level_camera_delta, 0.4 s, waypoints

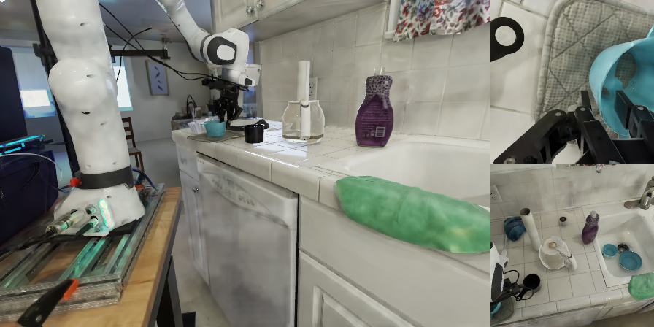R -90 122 991, -23 96 14, -81 -27 53, 26. Camera 375, -1 28 96, 100 4 0

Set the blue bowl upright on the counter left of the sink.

R512454490500500499499
